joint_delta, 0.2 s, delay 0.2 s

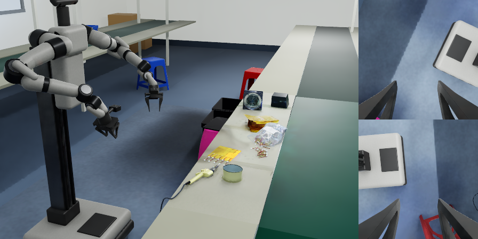R joints 6 80 -19 -138 3 29 -51, 367 -188 124, 3 41 -91, 100 -9 -1, 49. L joints 21 79 4 -136 17 37 -45, 397 245 115, 18 -38 -91, -91 -42 -1, 53. Torso joints 708. Base. Camera 1252 -1663 818, -33 88 -34, 94 35 0

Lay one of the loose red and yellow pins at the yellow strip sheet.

R500500500500500500500501 L500500500500500500500501 B520503495
